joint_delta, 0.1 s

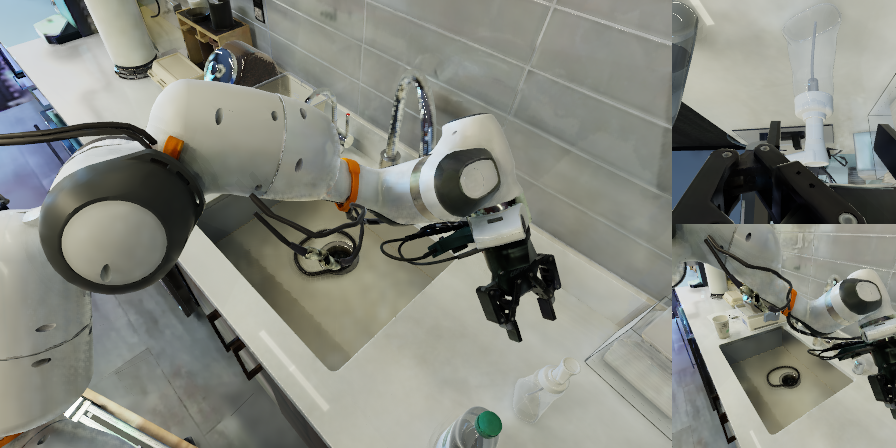R joints 7 33 -52 -97 -24 119 101, 437 -513 177, -44 -56 -70, 78 -62 0, 71. Camera 71 -327 762, 58 24 -77, 39 -92 0

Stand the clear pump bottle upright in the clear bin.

R482511514520514494497501
